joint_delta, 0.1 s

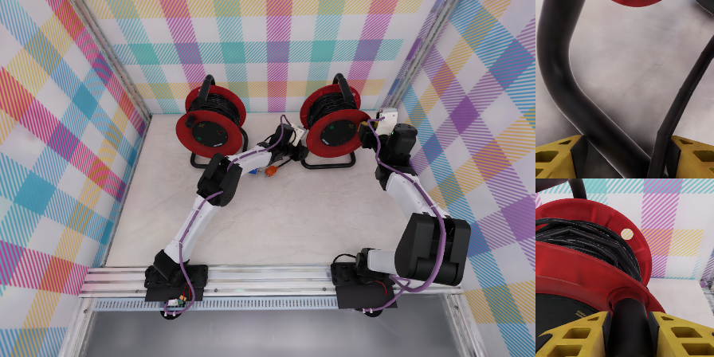R joints -10 77 46 18 -15 -3, 434 -339 251, 97 8 -22, 8 -100 1, 27. L joints -39 151 119 -5 11 -5, 515 -142 21, 50 -63 -60, -68 -71 18, 51. Camera -124 -1 858, 50 0 -86, -1 -100 -1

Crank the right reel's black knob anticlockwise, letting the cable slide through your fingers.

R534483533422523506487 L502477443511498507505
